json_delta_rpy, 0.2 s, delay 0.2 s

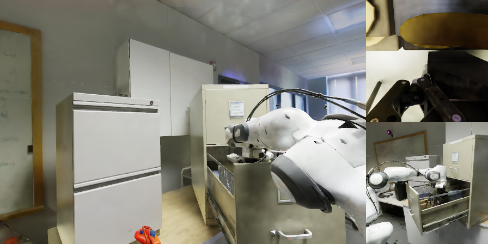R 539 -221 229, 3 4 -100, 83 -55 0, 53. Camera 43 514 555, 81 -58 2, -58 -81 -3

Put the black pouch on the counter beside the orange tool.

{"arm": {"position": {"x": -0.3, "y": 0.3, "z": -0.1}, "rotation": {"roll": -0.1, "pitch": 0.1, "yaw": 0.0}, "grip": 0.15}}
